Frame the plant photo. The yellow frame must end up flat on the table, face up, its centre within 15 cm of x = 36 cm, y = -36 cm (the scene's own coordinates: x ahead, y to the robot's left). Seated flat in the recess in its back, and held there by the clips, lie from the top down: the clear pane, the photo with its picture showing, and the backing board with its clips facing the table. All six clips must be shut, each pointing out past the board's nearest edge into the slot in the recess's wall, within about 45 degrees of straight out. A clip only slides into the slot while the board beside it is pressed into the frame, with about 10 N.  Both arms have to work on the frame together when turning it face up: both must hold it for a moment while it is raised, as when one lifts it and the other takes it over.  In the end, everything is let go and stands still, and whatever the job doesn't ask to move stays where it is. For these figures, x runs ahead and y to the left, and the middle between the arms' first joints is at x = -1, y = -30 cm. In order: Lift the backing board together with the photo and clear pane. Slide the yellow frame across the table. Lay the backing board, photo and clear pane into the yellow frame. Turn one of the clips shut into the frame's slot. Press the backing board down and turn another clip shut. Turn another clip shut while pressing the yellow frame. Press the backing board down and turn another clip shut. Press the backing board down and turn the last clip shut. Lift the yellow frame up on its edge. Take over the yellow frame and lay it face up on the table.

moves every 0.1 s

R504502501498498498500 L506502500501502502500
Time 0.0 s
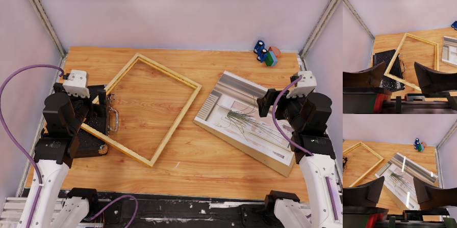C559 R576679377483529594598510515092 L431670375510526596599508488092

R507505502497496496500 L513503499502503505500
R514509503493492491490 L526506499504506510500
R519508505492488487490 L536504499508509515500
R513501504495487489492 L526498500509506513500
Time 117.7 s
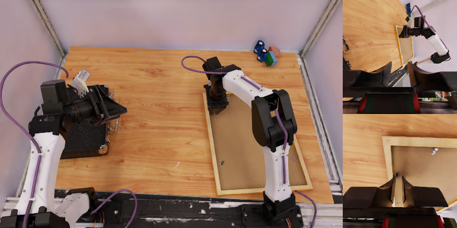C559 R536733395497597522600502508020 L455675362569543557561422485051

R502517494495502498500
R502517494495502498500
R502516494495502498500
R502519494495502498500
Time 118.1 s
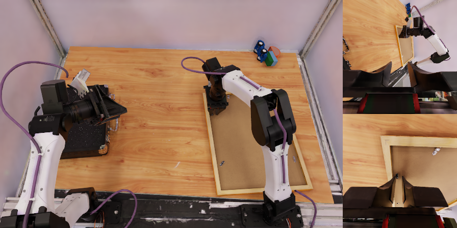C559 R536734395497598521600501508020 L455675362569543557561422485051

R503522493494502498500
R500500500500500500500
hold
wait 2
R499502499500501500487
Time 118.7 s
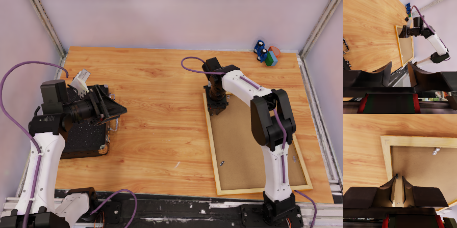C559 R536734395497598521600501508018 L455675362569543557561422485051

R497502497499502499487
R497504496499502499492
R499506495498503498500
R501511491496503497500
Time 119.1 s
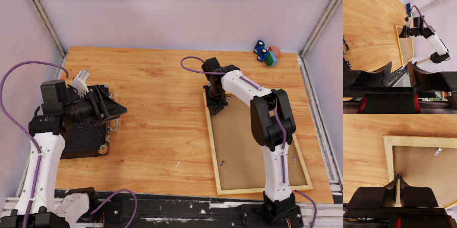C559 R535734395497598521600502508007 L455675362569543557561422485051

R502516488494502496500
R504523483492494495500
R506530478489486494500
R506530478489479494500
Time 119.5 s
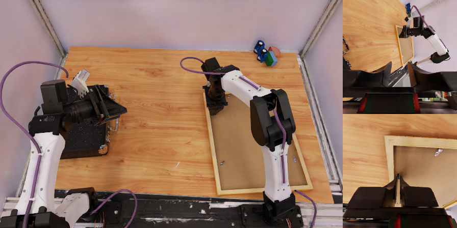C559 R535734395496598522599501512007 L455675362569543557561422485051

R506530478489475495500
R506529478489472495500
R506529478489471496500
R506529478489470496500
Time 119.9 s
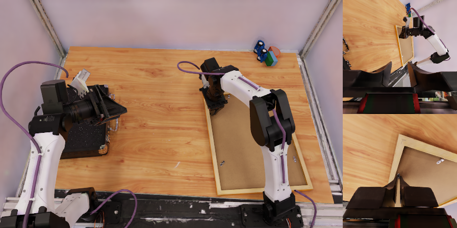C559 R535734395492598520594501535007 L455675362569543557561422485051

R507529479489470496500
R507529479489470495500
R507529479489470495500
R507529479489470495500
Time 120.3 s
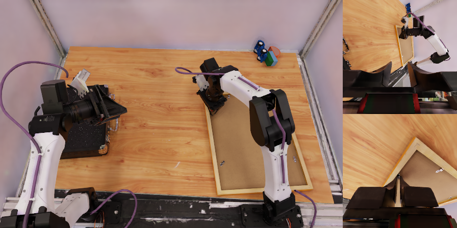C559 R534734394487598518582500558007 L455675362569543557561422485051

R508529479489470495500
R509529480489470495500
R509529480489470496500
R509529480490470495500
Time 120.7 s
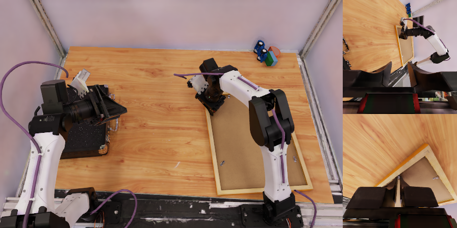C559 R534734394484598514567500575007 L455675362569543557561422485051

R509529480490469495500
R509529481490469495500
R509529481490469495500
R509529481490469495500
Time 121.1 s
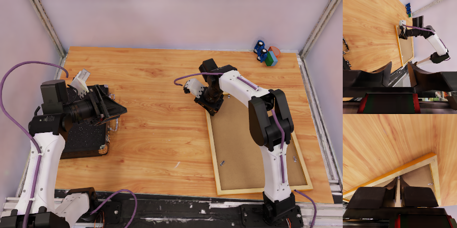C559 R534734393481598509542500591007 L455675362569543557561422485051

R510528482490470496500
R510528482490470496500
R510528483490470496500
R510528483491470496500
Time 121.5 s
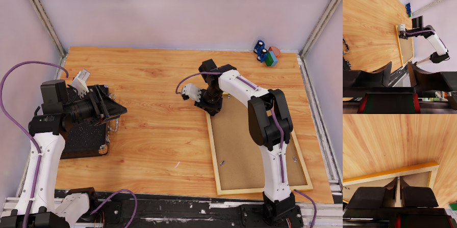C559 R534734393479598504520500598007 L455675362569543557561422485051

R510528484491470496500
R510528485491477495500
R510528485491485495500
R507518491495491496508
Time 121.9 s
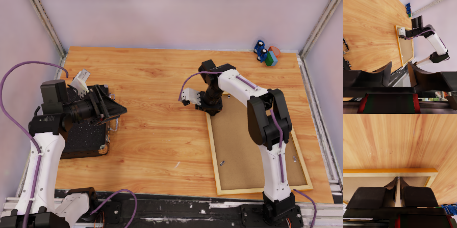C559 R534734392479598499498501600007 L455675362569543557561422485051

R504508497498495498508
R502501501501496499507
R500493506503498501500
R500489505503498501500
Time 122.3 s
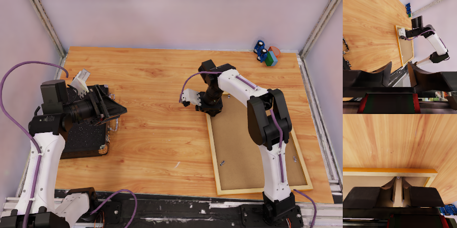C559 R534734392479598499494500600015 L455675362569543557561422485051

R500485504
R507481499501500501500
R513479493501501500500
R526480484500508500500
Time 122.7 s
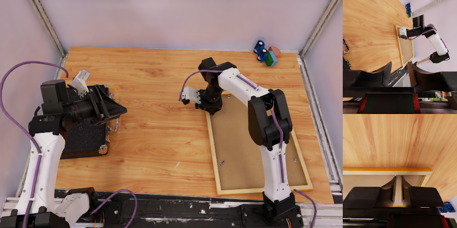C559 R533731393478598501493497600015 L455675362569543557561422485051

R536481475500515500500
R546488470499522500500
R546493472500527500500
R543497476501529501500
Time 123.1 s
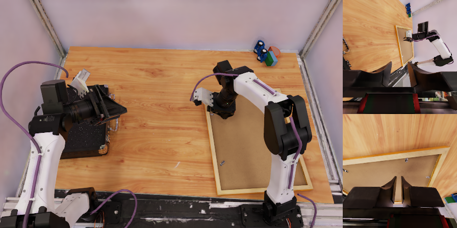C559 R546727384479598504511498599015 L455675362569543557561422485051

R541499476502530501500
R540500477502530501500
R540499477502531501500
R540499477502531501500
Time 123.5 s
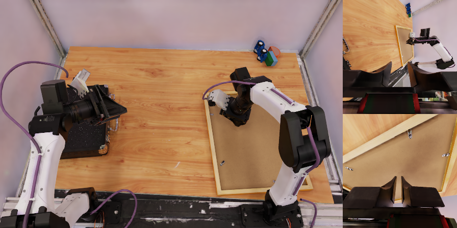C559 R558727377481598511537497593015 L455675362569543557561422485051

R541500476502531501505
R541501475502531501505
R541501475501530501500
R541502475501530501500
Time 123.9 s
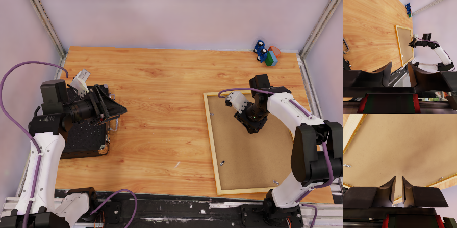C559 R568726370484597517559496581020 L455675362569543557561422485051

R541503474501530501500
R540503472501530501500
R540503472501530501500
R539503472501529500500
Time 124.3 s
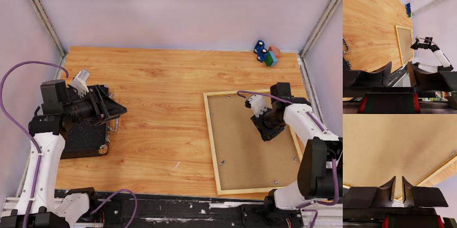C559 R583725362489597524582495558020 L455675362569543557561422485051

R539504472500529500500
R539505471500529501500
R539505471500529501500
R537505472500527501500
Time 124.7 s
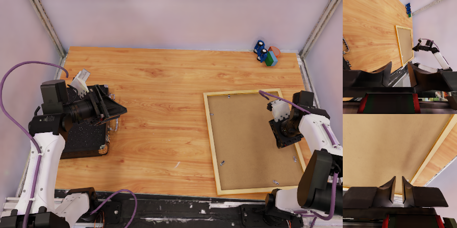C559 R595725354497596528595494532020 L455675362569543557561422485051

R531505474499524501500
R525505478499520501500
R519508480499517501500
R515509482499514501500
